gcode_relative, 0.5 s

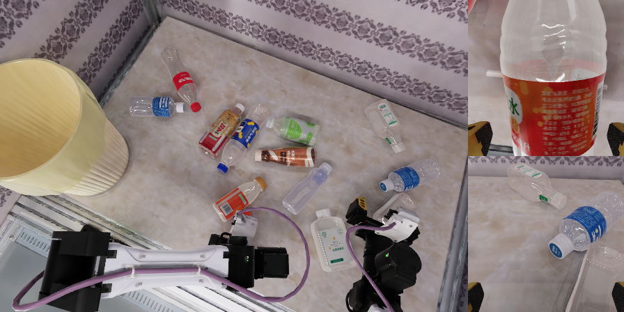R 387 -302 93, 93 -2 -37, -1 -100 3, 93. L 136 -6 40, 4 4 -100, 13 -99 -4, 83. Camera 161 6 773, 28 13 -95, 41 -91 0

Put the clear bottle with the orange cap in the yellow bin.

T2 G91 G1 X0.0 Y0.4 Z-1.4 A0.0 B0.0 C-0.2 S82.0
